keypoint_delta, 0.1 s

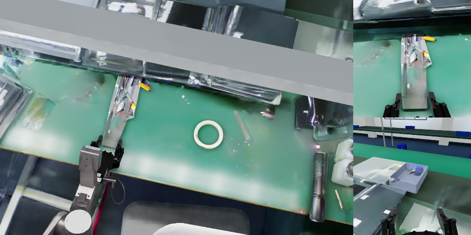R 401 799 339, -18 22 96, 98 0 18, 70. L -181 1072 243, 20 44 87, 97 1 -23, 47. Camera 1089, 0 96 28, 100 0 0

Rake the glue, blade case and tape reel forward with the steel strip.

L490500466458501508544502488
